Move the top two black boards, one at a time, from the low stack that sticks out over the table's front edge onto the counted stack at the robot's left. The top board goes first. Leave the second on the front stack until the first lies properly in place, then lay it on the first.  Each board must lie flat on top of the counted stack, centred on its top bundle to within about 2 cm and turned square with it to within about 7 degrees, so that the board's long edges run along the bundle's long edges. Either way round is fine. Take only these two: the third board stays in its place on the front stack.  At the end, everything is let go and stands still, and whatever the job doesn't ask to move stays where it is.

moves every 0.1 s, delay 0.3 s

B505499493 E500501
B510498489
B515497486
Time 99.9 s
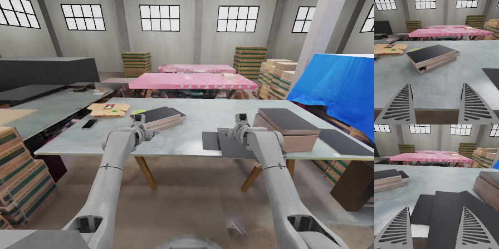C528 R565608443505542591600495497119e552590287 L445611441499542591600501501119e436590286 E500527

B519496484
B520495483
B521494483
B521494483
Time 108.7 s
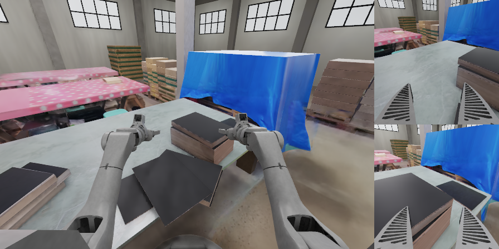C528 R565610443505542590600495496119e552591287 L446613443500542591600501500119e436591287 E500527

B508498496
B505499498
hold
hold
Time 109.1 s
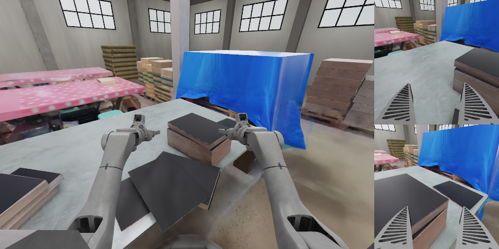C528 R564610443504542591600495498119e554592286 L445613440498542591600501502119e438591284 E500527

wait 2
L495503498500499501500e498501498
L480511492500498505500e494504491
L460521482499496510500e487507480
L440529472498495515500e480509470
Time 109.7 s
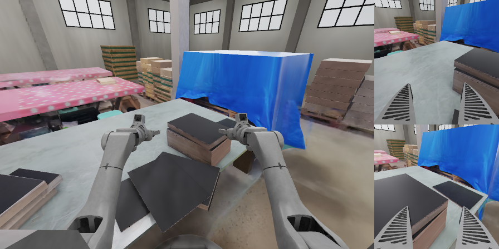C528 R564610443503542591600495498119e554592286 L444613439497542591600501502119e437592283 E500527

L425533461498494520500e474509461
L418532451498495524500e469507451
L417527443497497528500e465503445
L423519439497500532500e461496440
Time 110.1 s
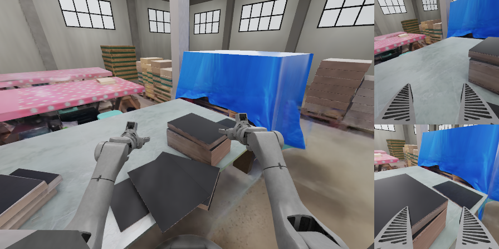C528 R564610443503542591600495498119e554592286 L427621431485541590598517508119e432594275 E500527

L437510438496504534500e459488437
L456503438495509535500e458479437
L479497442495514536500e459471439
L505498446495520535500e460462444
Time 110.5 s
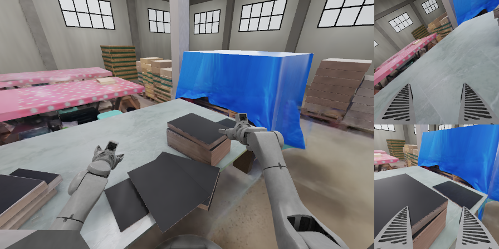C528 R564610443503542591600495498119e554592286 L396629409467535588583555509119e419594253 E500527

L531502449494525532500e461455451
L555510449492529529500e464450461
L574518446491532526500e467448471
L588525440490534521500e471448481
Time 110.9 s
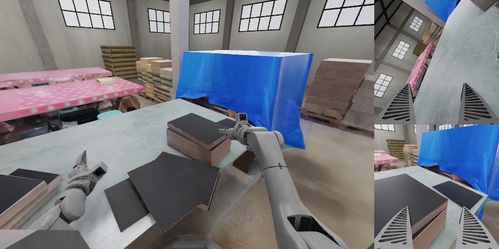C528 R564610443503542591600495498119e554592286 L390627388472524593547588491119e403582231 E500527

L596531432490535517500e475450489
L598533423490535513500e479454497
L594533417489533509500e482460503
L586528416489530505500e486466507
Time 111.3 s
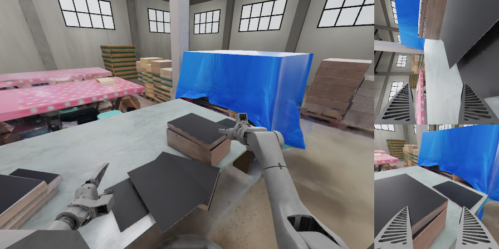C528 R564610443503542591600495498119e554592286 L420633367506531595505595469119e391563220 E500527

L574522420491526503500e490473509
L560516430493521502500e492480510
L544511445494515500500e495486508
L526505466496509499500e497492505
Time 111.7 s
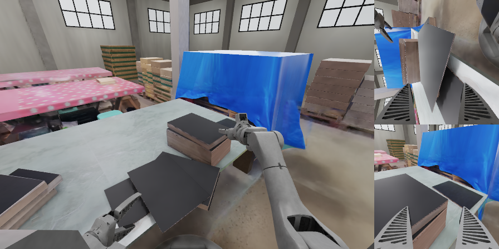C528 R564610443503542591600495498119e554592286 L456644337540546579478589460119e384548220 E500527

L512501485499504500500e499496502
L505498496
L502498500
hold
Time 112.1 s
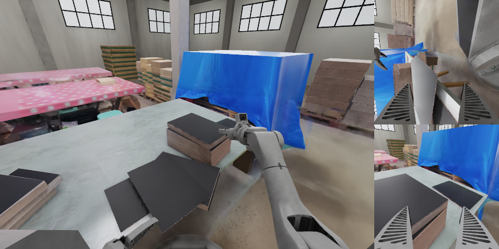C528 R564610443503542591600495498119e554592286 L471648320553551567470586459119e382543223 E500527

hold
L506507511
L512516522
L506512530
L506510534
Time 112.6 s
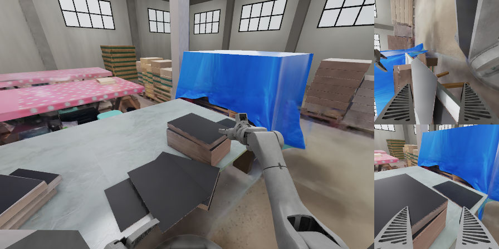C528 R564610443503542591600495498119e554592286 L474650318555551566470586458119e383545224 E500527

L512516530
L509509527
L509508529502500499500
L513515528
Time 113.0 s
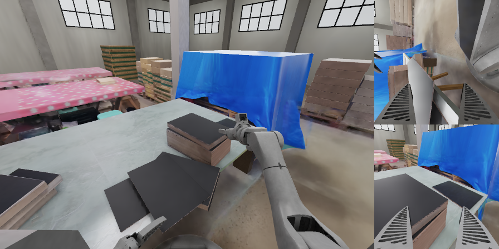C528 R564610443503542591600495498119e554592286 L477656326554552566469586458119e385554227 E500527

L507508522
L507505522
L511513522
L512511525
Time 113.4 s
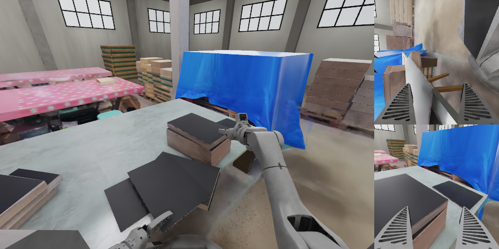C528 R564610443503542591600495498119e554592286 L481662336555551567470586459119e389565231 E500527

L510506524501499499500
L507506515
L505508507
L505508501
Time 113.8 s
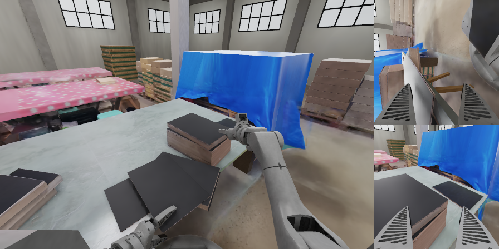C528 R564610443503542591600495498119e554592286 L485666344554550567470586460119e393572234 E500527

L507507499
L511504497
L513502495
L513501495
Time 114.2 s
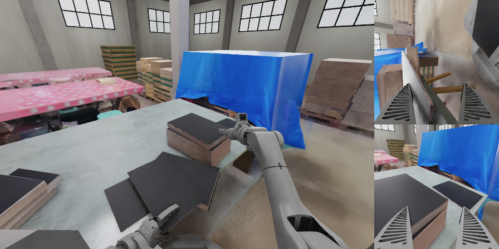C528 R564610443503542591600495498119e554592286 L487669346554550568471587460119e396576236 E500527

L515499495
L515500494
L515500494
L515500494
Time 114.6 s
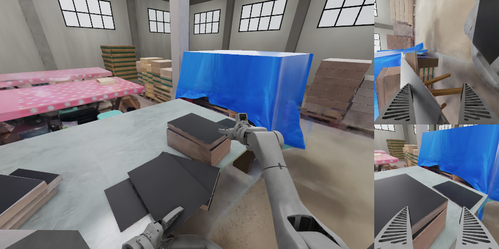C528 R564610443503542591600495498119e554592286 L492670344555550567470587460119e398578235 E500527

L515500494
L508494496
L501489498
L492486490506504495487
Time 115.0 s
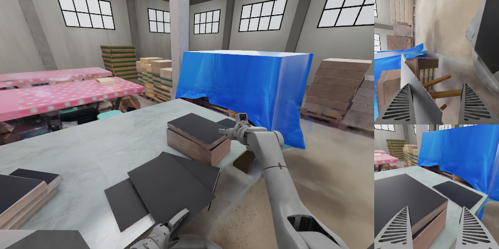C528 R564610443503542591600495498119e554592286 L498670342555550567470587460119e400581234 E500527

L487485479510507490487
L484491471510509489474
L484491473510509488480
L484491478511508488468
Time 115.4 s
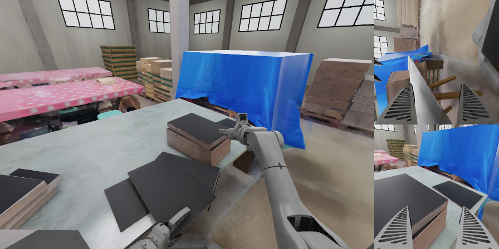C528 R564610443503542591600495498119e554592286 L498663340559541569474591467108e399579233 E500527

L486491481511508488479
L489490486511508488466
L491490491512508488476
L495495498507504493490
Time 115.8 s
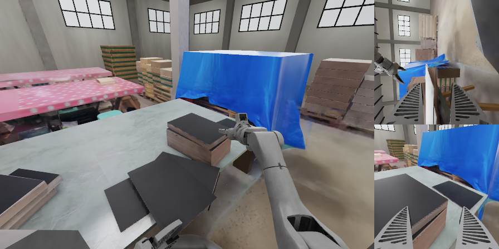C528 R564610443503542591600495498119e554592286 L493657330573518566488598486063e396575235 E500527

L498499505
L500499502
hold
hold
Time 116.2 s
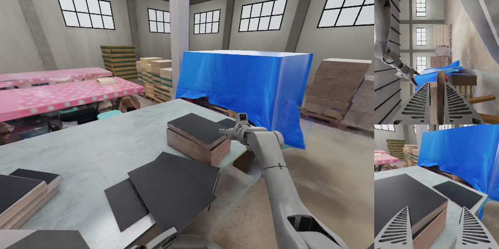C528 R564610443503542591600495498119e554592286 L490655326579500561500600500032e399580240 E500527

L498501502500499500486
L495502503500497501486
L495502502500497501494
L498501500500498500483
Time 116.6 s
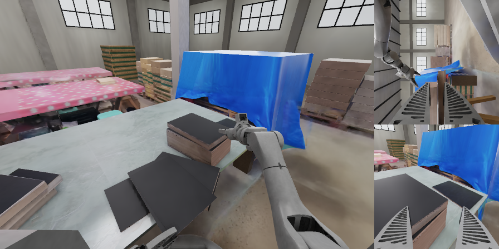C528 R564610443503542591600495498119e554592286 L490654327579500561500600499029e399580240 E500527

L499500501500499500483
hold
hold
hold
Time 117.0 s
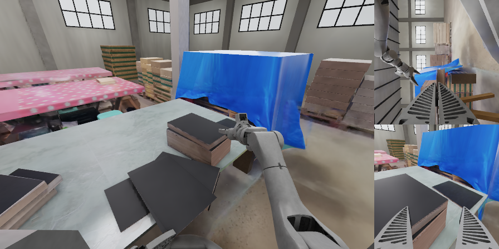C528 R564610443503542591600495498119e554592286 L489655327578501562499600500003e399580239 E500527

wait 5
L500486500
L499471500
L493457490
L487451482
L493473482
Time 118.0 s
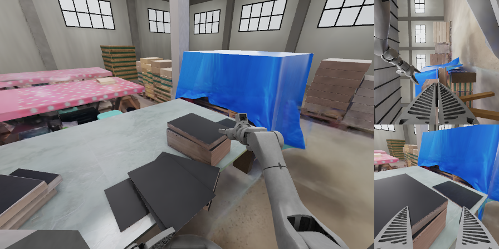C528 R564610443503542591600495498119e554592286 L489651328577501564499600500002e397577238 E500527

L501495487
L502501496
hold
hold
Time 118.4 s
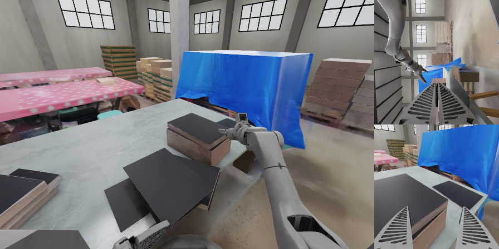C528 R564610443503542591600495498119e554592286 L485637324578501563499600499002e389565234 E500527

hold
L497499506501498500499e501502500
L487496526505494501499e503506500
L471491554509487503499e507511501
L452483579513480504499e509516503
L433475595515474505499e513520506
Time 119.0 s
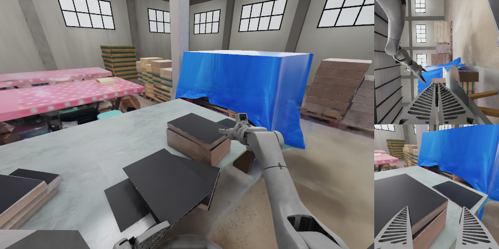C528 R564610443503542591600495498119e554592286 L484637326576501565499600501002e389566234 E500527

L414465604517469505499e516524509
L395455602518464504499e520528512
L378449592517460502499e524530516
L366448575515457500499e527530521
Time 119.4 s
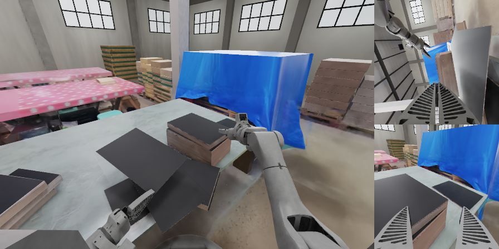C528 R564610443503542591600495498119e554592286 L462629357554492584489598517002e393572236 E500527

L360453552513455497499e530529526
L360464528511455493499e533527531
L368480504509455490499e535524535
L384498485505457487499e537520537
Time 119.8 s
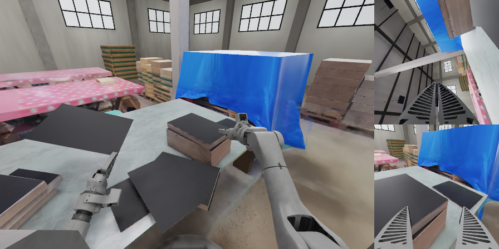C528 R564610443503542591600495498119e554592286 L410610390501472596472592527002e403583242 E500527

L405515471502460485499e537516537
L429530463500464483499e536511537
L454541461498468482499e534507536
L475545463497473483499e532503534
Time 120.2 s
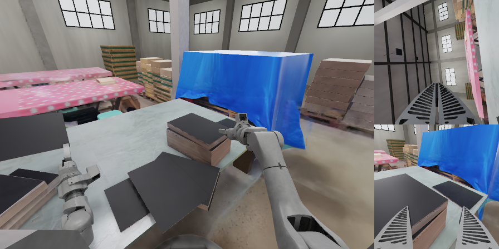C528 R564610443503542591600495498119e554592286 L358604387441468574470594517002e416592255 E500527

L492544468496479484499e528501529
L503538475496484486499e523499523
L507529482497488490499e517498518
L506518490498493494499e511498512
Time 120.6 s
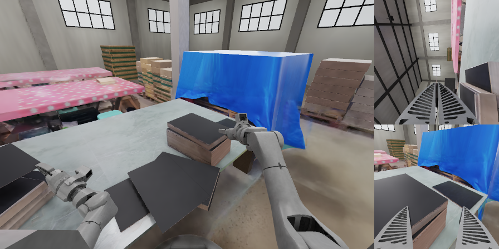C528 R564610443503542591600495498119e554592286 L340620371410487541488599505002e428595269 E500527

L504506498499498498499e504499504
hold
hold
hold
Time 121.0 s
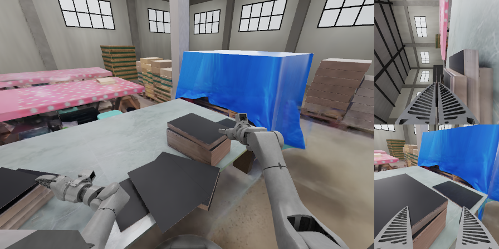C528 R564610443503542591600495498119e554592286 L342630364404500528500600500002e434595275 E500527

hold
L500514503
L501527507499499500499
L504525509
L505513509
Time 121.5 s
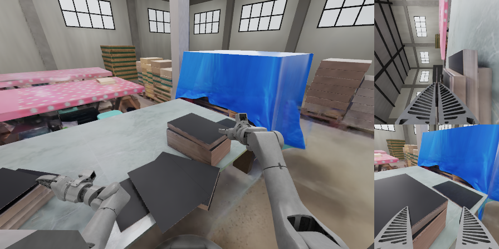C528 R564610443503542591600495498119e554592286 L342631364404500528500600500002e434594276 E500527

L502505505501501499530
L502502503501501499530
L501500502501501500521
hold
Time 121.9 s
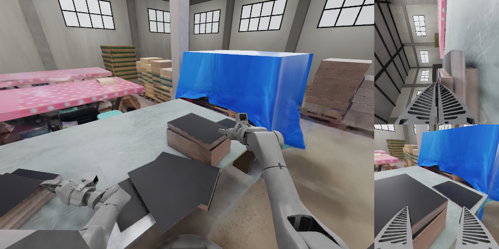C528 R564610443503542591600495498119e554592286 L342639365404501527500600499006e435591283 E500527

L501500502
hold
hold
L510502493508500497500
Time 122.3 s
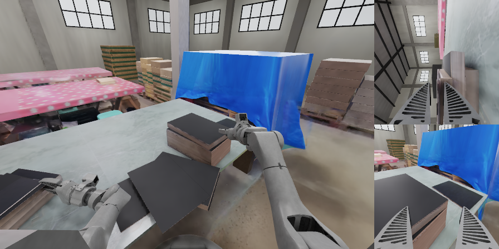C528 R564610443503542591600495498119e554592286 L342639365404501527500600499031e435592282 E500527

L519503486516500495500
L519499487520500494500
L513494491520500494500
L505489496520500494500
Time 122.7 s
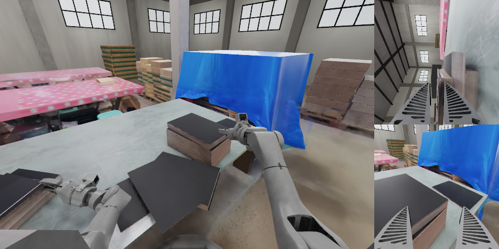C528 R564610443503542591600495498119e554592286 L344638364404500527502600507031e437593279 E500527

L500489497520500494500e514507482
L494493499512500497500e508503491
L494499503504501499500
L490499504
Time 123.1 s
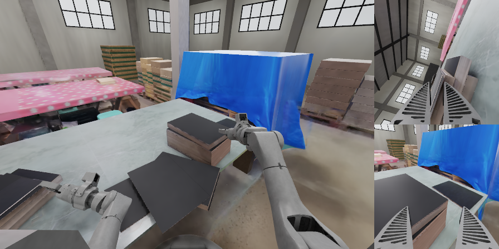C528 R564610443503542591600495498119e554592286 L348636361404500527510593535031e442598270 E500527

L487498504
L487499504
L488500503
L491500503
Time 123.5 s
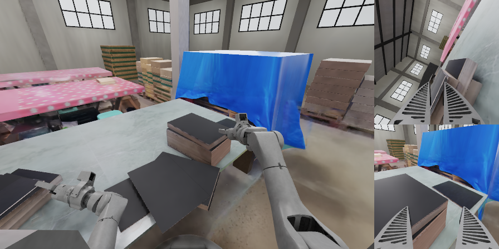C528 R564610443503542591600495498119e554592286 L344635361404499528511590541031e442598268 E500527

L494499503
L510499501493500501500
L522499498487500503500
L520500496489499503500
